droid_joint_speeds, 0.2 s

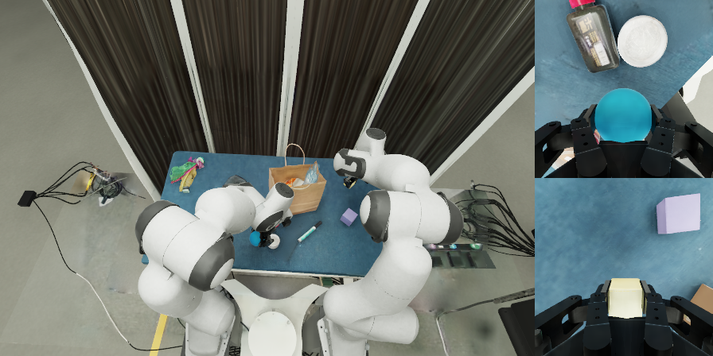R joints -12 17 7 -122 -3 139 88, 567 -304 125, -1 1 -100, -69 72 1, 31. L joints -24 -3 -8 -155 11 135 -27, 293 94 91, -17 28 -95, -86 -51 0, 55. Camera -133 36 1229, 53 3 -85, 7 -100 1

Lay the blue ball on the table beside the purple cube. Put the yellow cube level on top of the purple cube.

[-0.03, -0.25, 0.00, -0.33, 0.05, 0.11, -0.17, 1.00, 0.00, 0.00, 0.00, 0.00, 0.00, 0.00, 0.00, 0.83]
